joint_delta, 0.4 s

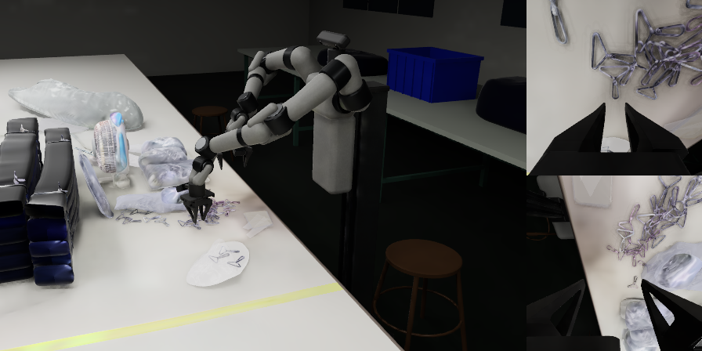R joints -53 74 -74 -141 -6 59 -57, 306 -189 152, 0 -1 -100, 100 -3 0, 89. L joints -57 -3 -74 -52 18 59 -42, 488 2 41, -1 0 -100, -94 -34 1, 31. Camera 857 1705 830, -31 -89 -34, -94 33 0

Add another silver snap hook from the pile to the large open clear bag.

L536466519559471485511501
